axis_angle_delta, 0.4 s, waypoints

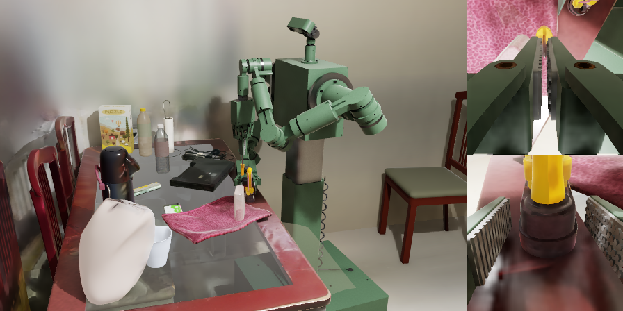R 237 -66 19, 28 92 -26, 96 -29 0, 56. L 311 48 260, -1 -2 -100, -95 -31 2, 3. Camera 943 1678 878, -32 -88 -34, -94 34 0

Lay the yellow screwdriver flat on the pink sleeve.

right position: 0.0 -0.1 2.2; rotation: -0.88 -0.46 -0.08 0.2; gripper: 5.9
left position: 0.0 0.0 0.0; rotation: -0.06 -0.27 0.96 0.3; gripper: 0.0
